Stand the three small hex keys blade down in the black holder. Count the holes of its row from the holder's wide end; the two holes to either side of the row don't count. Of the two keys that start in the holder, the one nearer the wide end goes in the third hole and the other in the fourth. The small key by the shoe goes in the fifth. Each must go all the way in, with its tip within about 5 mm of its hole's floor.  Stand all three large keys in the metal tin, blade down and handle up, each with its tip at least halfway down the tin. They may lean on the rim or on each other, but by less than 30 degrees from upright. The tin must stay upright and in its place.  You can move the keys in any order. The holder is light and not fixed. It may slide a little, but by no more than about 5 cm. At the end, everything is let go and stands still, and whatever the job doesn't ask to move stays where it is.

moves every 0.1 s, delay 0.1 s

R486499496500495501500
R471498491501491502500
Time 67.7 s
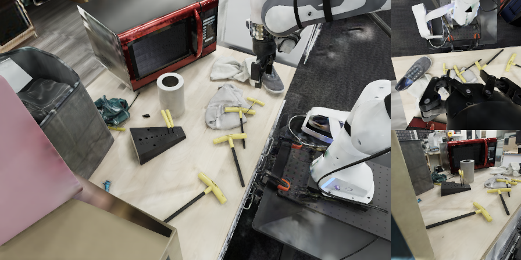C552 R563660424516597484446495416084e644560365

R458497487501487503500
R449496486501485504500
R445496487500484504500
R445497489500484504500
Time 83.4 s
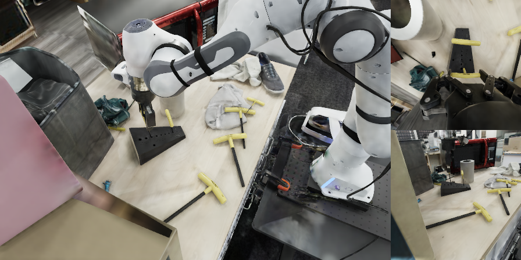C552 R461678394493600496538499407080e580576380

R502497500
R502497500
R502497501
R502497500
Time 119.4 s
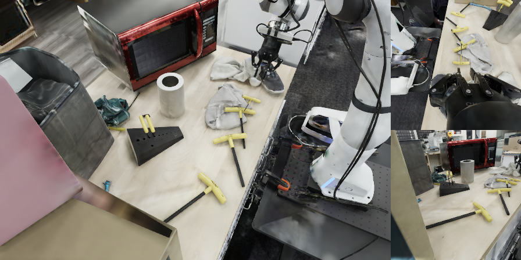C552 R571689464467570437410497544031e607573410

R498499499
R498499499
R499499498
hold
hold
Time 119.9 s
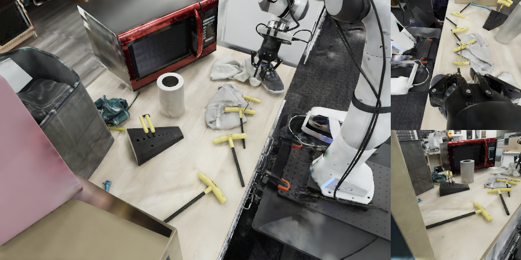C552 R570689464467570437410497543031e607573410

hold
R494504486
R487508473500501500500
R485510469
R482513463501503499500
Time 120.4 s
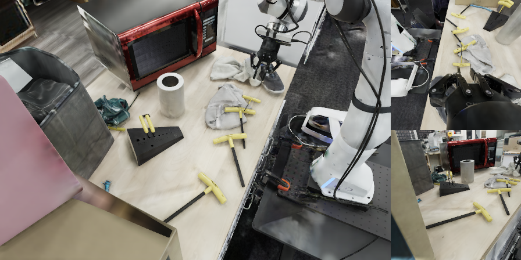C552 R569691460468569435410499543031e607572409

R481514462502504499500
R482513464502504500500
R485516470502503500500
R489517477503503501500
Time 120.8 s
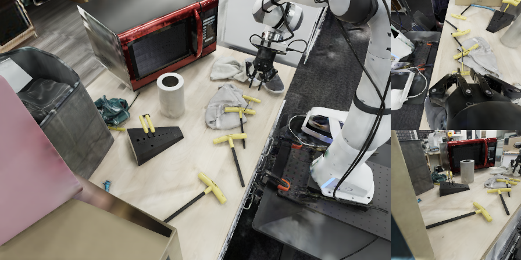C552 R564695450469569434410501543031e607571406

R492518484503503501500
R493516488503503501500
R495515492503503501500
R496515494503502501500
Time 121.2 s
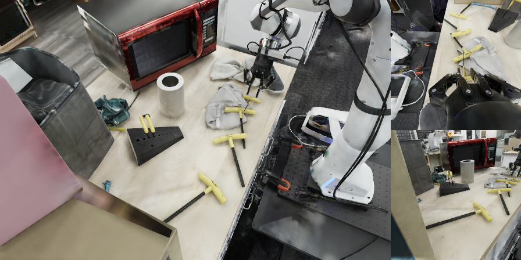C552 R562698446469569435410501544031e606570405

R496515496503502501500
R496516497503501501500
R496517498503501502500
R497518498503501502500
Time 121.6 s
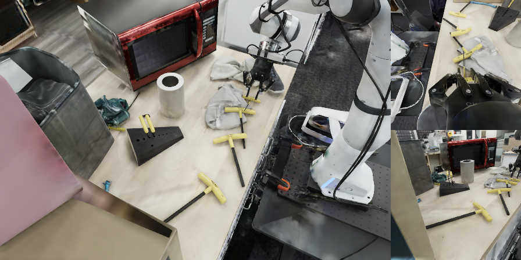C552 R562700445468569435411501546031e606571405

R497516499503500502500
R498514499503500502500
R498511500503500502500
R498509501503500502500
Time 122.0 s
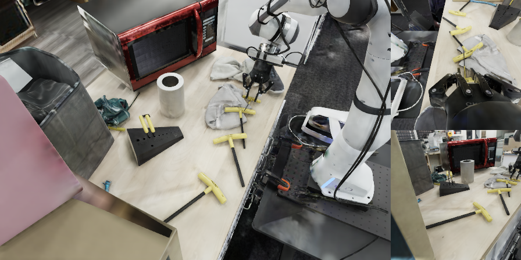C552 R561702444468569435411502546031e605571406

R498509501503500502500
R498509501503500502500
R499508500503500501500
R500506499
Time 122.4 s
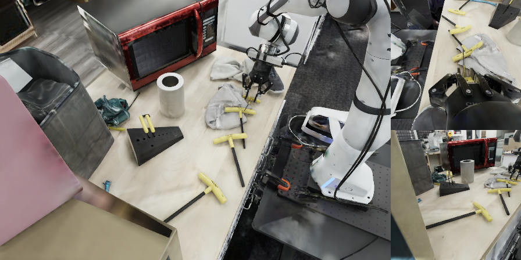C552 R561704445467570436411500546031e605571406

R500503499
R501500500
hold
hold
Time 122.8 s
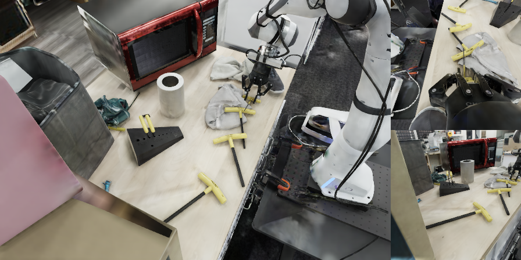C552 R561705445467570437411499546031e604572406

hold
hold
hold
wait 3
R500498500500500501470
